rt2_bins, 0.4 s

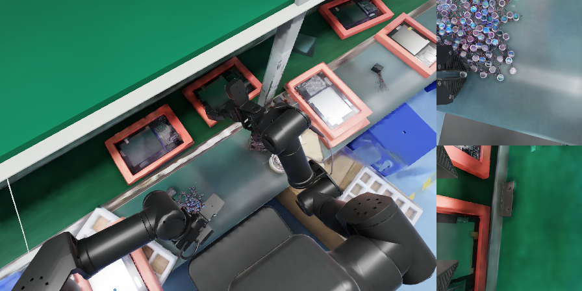R 589 -224 137, 80 13 -58, 16 -99 0, 108. L 229 79 14, 0 0 -100, -97 -23 0, 8. Camera 207 20 924, 26 -18 -95, -56 -83 0

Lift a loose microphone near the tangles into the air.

0 121 140 135 139 136 135 10 129 127 146 128 128 128 253
